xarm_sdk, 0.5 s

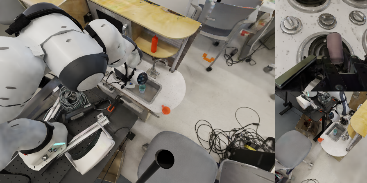R 561 38 56, 21 69 -70, 98 -18 12, 27. Camera 224 -361 888, 30 23 -92, 60 -80 0
arm.set_servo_cartesian([561.4, 38.1, 55.6, 170.2, -45.0, 86.7])
arm.set_gripper_position(264)

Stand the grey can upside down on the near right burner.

arm.set_servo_cartesian([556.5, 46.8, 74.3, 138.8, -20.1, 141.8])
arm.set_gripper_position(4)
